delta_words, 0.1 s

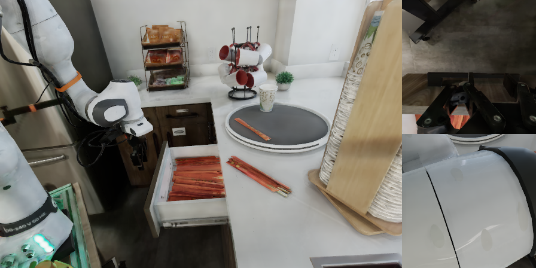R -278 494 644, -1 100 -1, -1 1 100, 53. Camera 456, -4 50 87, 100 8 0

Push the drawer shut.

R left 5 down 43 away 1 tipaway 1 tipright 1 open 1
